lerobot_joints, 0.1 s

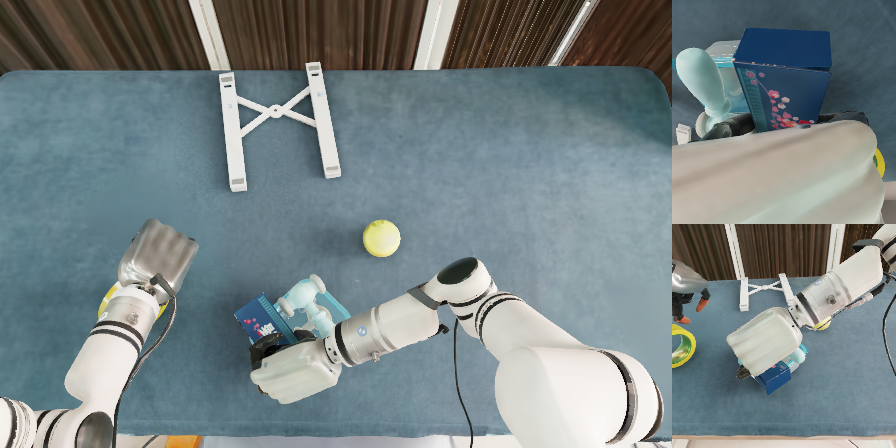R joints 85 -96 -16 -43 -133 69 -23, 356 38 94, 47 21 -86, -58 80 -12, 55, tips 4 97 122, -3 141 140, -16 90 98, -25 93 73, -49 92 72. L joints -86 -72 15 -109 6 65 57, 464 203 132, 14 26 -96, 96 -29 6, 38, tips -25 88 123, -16 121 153, 4 76 101, 21 83 94, 39 86 86. Camera 224 -33 866, 40 -2 -92, -3 -100 1
{"right_j1.pos": 85.4, "right_j2.pos": -96.2, "right_j3.pos": -15.9, "right_j4.pos": -43.2, "right_j5.pos": -132.7, "right_j6.pos": 69.1, "right_j7.pos": -23.0, "right_grip.pos": 57, "right_thumb_x.pos": 4.0, "right_thumb_y.pos": 96.9, "right_thumb_z.pos": 122.0, "right_index_x.pos": -3.2, "right_index_y.pos": 140.8, "right_index_z.pos": 139.6, "right_middle_x.pos": -15.8, "right_middle_y.pos": 89.9, "right_middle_z.pos": 98.2, "right_ring_x.pos": -24.7, "right_ring_y.pos": 93.4, "right_ring_z.pos": 72.8, "right_little_x.pos": -48.5, "right_little_y.pos": 91.8, "right_little_z.pos": 72.1, "left_j1.pos": -86.1, "left_j2.pos": -71.8, "left_j3.pos": 15.4, "left_j4.pos": -108.7, "left_j5.pos": 6.1, "left_j6.pos": 64.6, "left_j7.pos": 56.9, "left_grip.pos": 39, "left_thumb_x.pos": -25.4, "left_thumb_y.pos": 87.6, "left_thumb_z.pos": 122.7, "left_index_x.pos": -16.4, "left_index_y.pos": 121.2, "left_index_z.pos": 153.2, "left_middle_x.pos": 4.0, "left_middle_y.pos": 76.2, "left_middle_z.pos": 100.5, "left_ring_x.pos": 21.1, "left_ring_y.pos": 83.2, "left_ring_z.pos": 94.4, "left_little_x.pos": 38.7, "left_little_y.pos": 86.1, "left_little_z.pos": 86.1}

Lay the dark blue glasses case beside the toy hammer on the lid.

{"right_j1.pos": 84.9, "right_j2.pos": -97.4, "right_j3.pos": -15.8, "right_j4.pos": -41.7, "right_j5.pos": -132.7, "right_j6.pos": 69.4, "right_j7.pos": -23.4, "right_grip.pos": 11, "right_thumb_x.pos": 4.1, "right_thumb_y.pos": 96.8, "right_thumb_z.pos": 122.1, "right_index_x.pos": -3.2, "right_index_y.pos": 140.6, "right_index_z.pos": 139.6, "right_middle_x.pos": -15.8, "right_middle_y.pos": 89.9, "right_middle_z.pos": 98.2, "right_ring_x.pos": -24.7, "right_ring_y.pos": 93.4, "right_ring_z.pos": 72.8, "right_little_x.pos": -48.5, "right_little_y.pos": 91.8, "right_little_z.pos": 72.1, "left_j1.pos": -86.1, "left_j2.pos": -71.8, "left_j3.pos": 15.4, "left_j4.pos": -108.7, "left_j5.pos": 6.1, "left_j6.pos": 64.6, "left_j7.pos": 56.9, "left_grip.pos": 45, "left_thumb_x.pos": -25.4, "left_thumb_y.pos": 87.7, "left_thumb_z.pos": 122.4, "left_index_x.pos": -16.4, "left_index_y.pos": 121.1, "left_index_z.pos": 153.2, "left_middle_x.pos": 4.0, "left_middle_y.pos": 76.2, "left_middle_z.pos": 100.5, "left_ring_x.pos": 21.1, "left_ring_y.pos": 83.2, "left_ring_z.pos": 94.3, "left_little_x.pos": 38.7, "left_little_y.pos": 86.1, "left_little_z.pos": 86.1}
